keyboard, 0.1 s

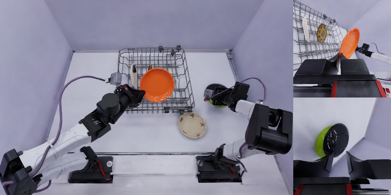R 445 798 488, -10 71 70, 8 -70 71, 46. L -17 599 377, 50 14 85, 68 -67 -29, 5. Camera 858, 1 86 50, 100 -1 0

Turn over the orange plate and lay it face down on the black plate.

R> a2 f6 s8 k2 j1 L> x5
